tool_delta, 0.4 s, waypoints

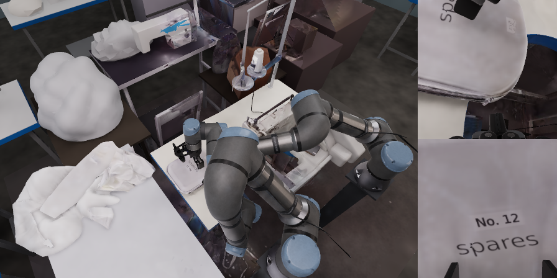R -80 1110 640, 1 100 0, -51 1 86, 78. L 39 1128 554, -7 72 69, 70 -45 55, 3. Camera 1201, -1 81 58, 100 1 0

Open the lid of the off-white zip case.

R472489493501500514467 L510486484502499514499
